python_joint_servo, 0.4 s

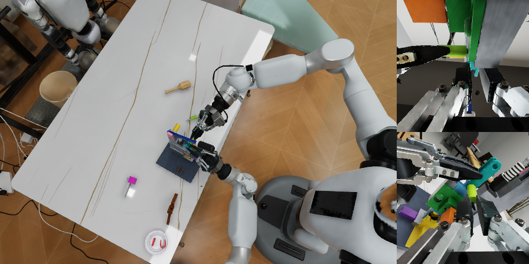R joints -154 -36 103 80 44 41 -28, 588 -42 160, 25 95 -18, 72 -6 70, 12. L joints 15 -67 57 -93 162 22 75, 581 -2 178, 86 -8 50, 8 100 1, 17. Camera 450 205 1100, 13 -28 -95, -91 -41 0
right.servo_j([-2.692, -0.629, 1.804, 1.393, 0.768, 0.711, -0.481])
right.gripper.move(0.012)
left.servo_j([0.264, -1.164, 0.999, -1.624, 2.821, 0.379, 1.313])
left.gripper.move(0.017)

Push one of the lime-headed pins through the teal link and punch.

right.servo_j([-2.692, -0.633, 1.804, 1.393, 0.767, 0.708, -0.479])
right.gripper.move(0.000)
left.gripper.move(0.000)
